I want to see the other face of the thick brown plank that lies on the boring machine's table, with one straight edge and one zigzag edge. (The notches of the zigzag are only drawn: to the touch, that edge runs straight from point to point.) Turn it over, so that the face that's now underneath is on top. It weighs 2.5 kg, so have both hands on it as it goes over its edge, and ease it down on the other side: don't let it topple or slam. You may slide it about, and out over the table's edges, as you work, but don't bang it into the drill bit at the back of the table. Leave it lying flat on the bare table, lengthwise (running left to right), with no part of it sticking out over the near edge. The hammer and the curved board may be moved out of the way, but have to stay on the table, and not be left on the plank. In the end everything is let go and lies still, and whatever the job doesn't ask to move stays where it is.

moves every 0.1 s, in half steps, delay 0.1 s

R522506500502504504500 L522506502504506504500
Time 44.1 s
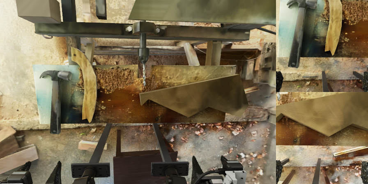C601 R559604173500590543600501498094 L428600173502588548600498500094

R544512500507508509500 L547512506509512507500
R566520501511510515500 L571516508515518509500
R569520504516508519500 L577504512525518512500
R565514509522504520500 L576496516531516514500
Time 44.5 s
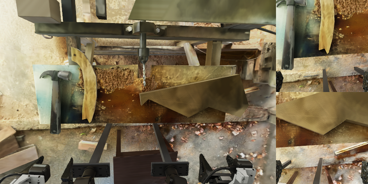C601 R568607172500590543599505489094 L437606173505588546599500489094

R539504513521498516500 L552488518529508510500
R541510515522498518500 L550490522529506510500
R547516516522500520500 L554494526529508510500
R563526515522504524500 L572500522531514512500
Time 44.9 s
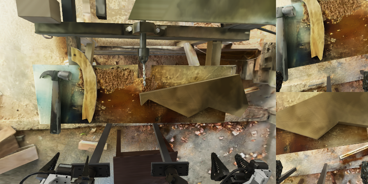C601 R580611171496587550597515481094 L450609174505584554597509477094

R543518517518500519500 L548490520527508508500
R540518519522500518500 L546488524531508506494
R543518517524502520500 L552488526533510507494
R557524513526508524500 L570496522533516509500
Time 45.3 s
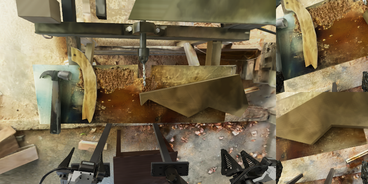C601 R589615171493583555594524476094 L459613175506581558594515469090

R565530513526510526495 L578496524535518509500
R559532515528510526495 L575494530537516507500
R551526516528508524500 L569494531535516507500
R549526516528510526500 L571494532535518509500
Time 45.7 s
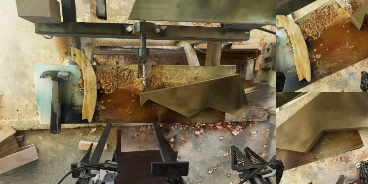C601 R602623170489577563586538468090 L473618176511574566586526457089

R551528516530512528500 L577500534535522511500
R545526514528512526500 L571504532533522511500
R543530515529514530500 L573506532533524511495
R543530515531518532500 L577502534535526511495
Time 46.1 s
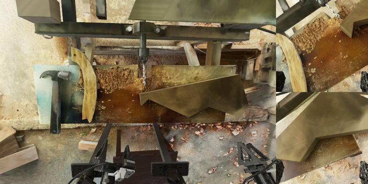C601 R610629171487571569580549465090 L483622177515569571579535450088

R537524513528516528500 L571498530533522509500
R537528511529518530500 L575502530535526511500
R539528513531520532500 L579502530537528513500
R531522512528516528500 L566498527533524509500
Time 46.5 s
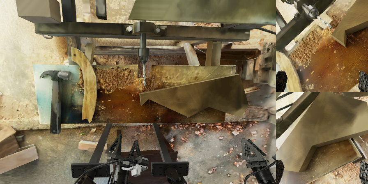C601 R617636171487561578568562462090 L495627180522561576567548443084

R531530512529518532495 L570500526533528509500
R533532513533522533495 L576500526537530511500
R525522512528516528500 L564494521531524508500
R527526510529520530500 L568502519533528509494
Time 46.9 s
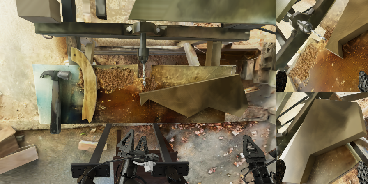C601 R621643171489554583556573461086 L503632182528556578555557439084

R529526512533522531500 L570498522535532509494
R529538510535526537500 L580510522539538513495
R529544510537528539500 L588518519539544515500
R529538512537528537500 L588514517541546513500
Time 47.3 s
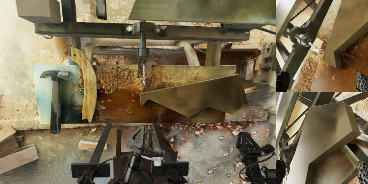C601 R625654171494543590535586462086 L512640185535549580537571440077

R527528516539528533500 L587508515541550511500
R528522518539526531495 L585504513541550511500
R523518516538526529495 L581504509541550511500
R519498514532516518500 L561490507532538503500
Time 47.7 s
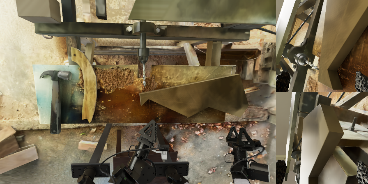C601 R627664172502532595512594468083 L521646186546544577518580443077

R513488515527510508500 L551494506526528500494
R511482515522504500500 L545492506520520494494
R503496512516502501500 L543502509516514495500
R493508511512500505500 L541504507512512495500
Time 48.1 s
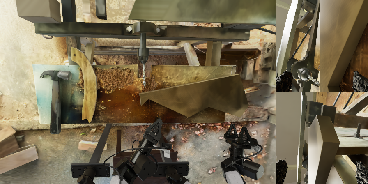C601 R630666173509523597503597477082 L527650187553540575508585449072

R491508511508500503500 L537492507511510493500
R491506511508500501500 L535480509511510489500
R491508511 L537476509511508487500
R493512509 L537478509511508487500
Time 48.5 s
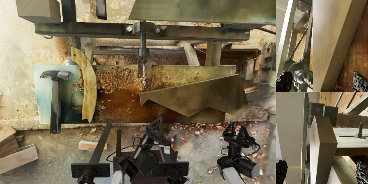C601 R629667174510519598500598481082 L528655187554541574505586449072

R493516509 L537480509509508489500
R493518511 L539480509509508489500
R493514509 L537474507509506489500
R495510506 L535472505509506487500
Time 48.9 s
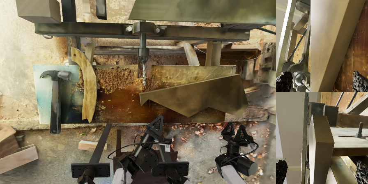C601 R629669175510518598500598482082 L529657188554540574505586450072

R496506504 L530470504509506489500
R496506504 L529468506509506489500
R494506504 L527470506509506489500
R494508504 L527470506507506489500
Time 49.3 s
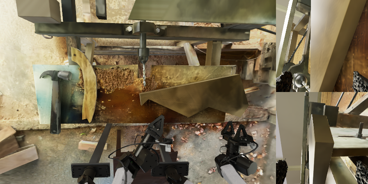C601 R629669175510518598501598482082 L531657188555539574506587451072

R494506504 L522474504507506491500
R496504502 L516482501504504494500
L508494499
hold
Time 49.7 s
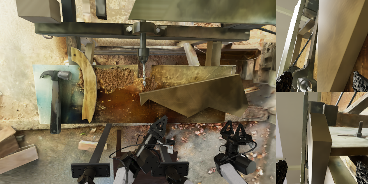C601 R628670175510518598501598482082 L533653189558534574508588453072

L500504498
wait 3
R501502510
R502504522
R505506542
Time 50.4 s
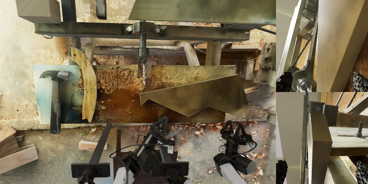C601 R627671176510518598500598482082 L534653189558534574508588453072

R511504555
R521498564502500496490
R525494566502502494490
R527494558502504496486
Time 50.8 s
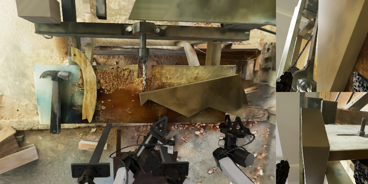C601 R626673185507519598499598481075 L534653189558534574508588453072

R524496550502504496490
R523498534502504498492
R516496527
R513492517502502498463
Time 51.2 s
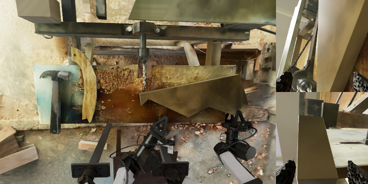C601 R628674192508519598500598481062 L534653189558534574508588453072

R513490511502502498464
R509494507500500498480
R508506505496502502490
R508506505496502502490
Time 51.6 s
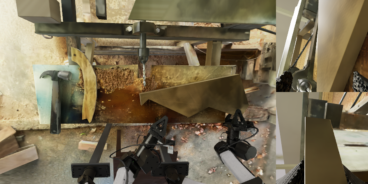C601 R628672193508516598502599483036 L534653189558534574508588453072

R508506505496502502490
R508502503
R508496503494502502490
R508484503492504501490
R508470503492504499490
R508450505488504497490
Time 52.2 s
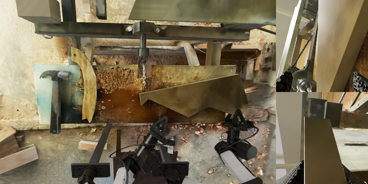C601 R628672193507517598501598483036 L534654189558534574508588453072

R506436505488504495490
R507424511483506493490
R505416516481506491490
R504408522475504492490
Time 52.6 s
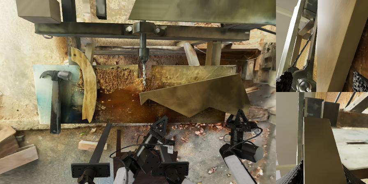C601 R628667194507527596502596473036 L534654189558535574508588453072

R504404528471504490490
R502408530471504490490
R502414530473504490490
R502426522479504492490
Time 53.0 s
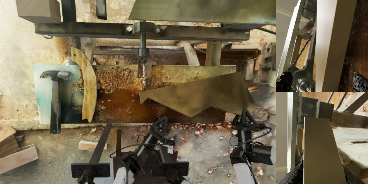C601 R628660197507540591505591459035 L534654189558535574508588453072

R503436516485504493490
R503448510492504495490
R505456508498504496490
R504460506500504496490
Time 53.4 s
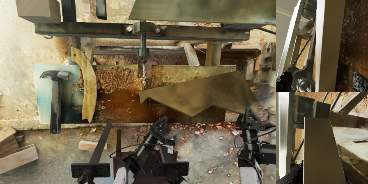C601 R628656199508548587507587451035 L534654189558535574508588453072

R504460504502504496490
R504460504502506496490
R504462504502506496490
R504464504504504496490
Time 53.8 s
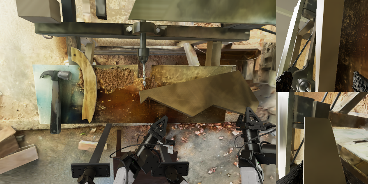C601 R628655199508549587508586450035 L534654189558535574508588453072

R504466502504504498490
R506470502506504498490
R506474500506502500490
R506476500506502500490
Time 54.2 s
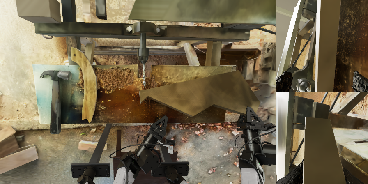C601 R627654199510550586508586449034 L534654189558535574508588453072

R506478502506502500490
R506480502506502500490
R506482502506500500490
R504486502
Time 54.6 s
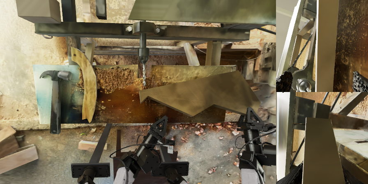C601 R627653199510550586508586449033 L534654189558535574508588453072

R504488502
R504488502
R504488502
R504490502
R504490502
R504492502
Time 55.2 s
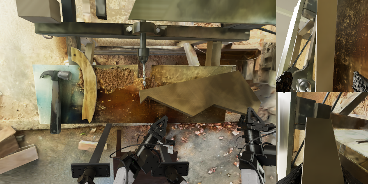C601 R627652200510550586508586450032 L534654189558535574508588453072

R504494502
R504494502
R504494500
R504496500
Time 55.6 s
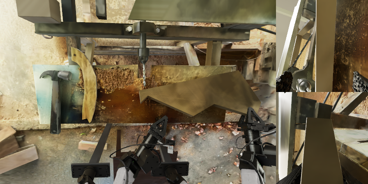C601 R627652200509549587507587451031 L534654189558535574508588453072

R504496500
R504496500
R504496500
R504496500
R504496500
R504496500
R504498500
R504498500
R504498500 L507504509
R504498500 L513510517502500500500
R504498500 L529520536504498502500
R504498500 L540530551
R504498500 L547540560504498502491
R504498500 L543542561502498504491
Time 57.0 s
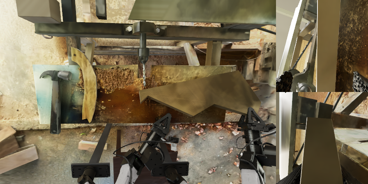C601 R627652200509549587507587451031 L539656193558534574508588453068

R504498500 L537536561504498504489
R504498500 L529532558502498504493
R504498500 L518536545502500506495
R504498500500500498487 L511538533501500508500
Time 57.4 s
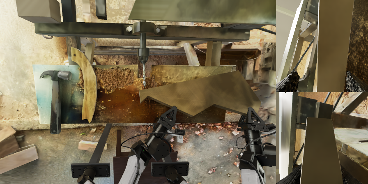C601 R627652200509549587507587451031 L545657200558531575511588455057

R504498500 L504538522499502508464
R504498500 L501532516499502508464
R504500500 L499520518502500504482
L498514520504498504487
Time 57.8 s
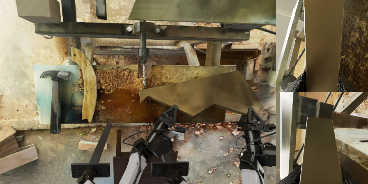C601 R627651200509548587507587451031 L546660200558534574509588453034

L498514520504498504487
L498514520504498504487
R507490491504504496490 L501508510502502502490
R511482481505504494490 L506500500502506498490
R509470461501508492490 L504492480498510496490
R507458443497512488490 L501484462492514495490
R496452426489516487490 L492480448485516493490
R486448423485514485490 L479480441479514494490
